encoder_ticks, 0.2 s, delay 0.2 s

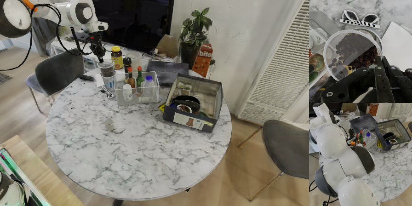R joints 35 50 -14 -66 2 113 28, 680 305 196, -1 -15 -99, 6 99 -16, 4. Camera 131 -473 735, 59 41 -70, 59 -81 3
2446,2617,1894,1300,2073,3329,2370,4

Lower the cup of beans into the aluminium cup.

2447,2648,1895,1292,2078,3380,2382,0
